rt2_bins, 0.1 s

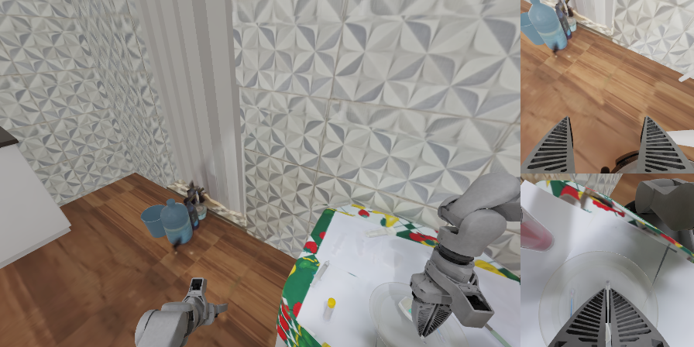R 289 -391 59, -20 2 -98, 9 100 1, 4. L 442 218 -152, 51 -2 -86, -1 -100 2, 119. Base. Camera 47 23 692, 84 1 -54, 0 -100 0

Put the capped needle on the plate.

0 127 128 121 128 128 128 255 128 128 128 128 128 128 2 128 128 128
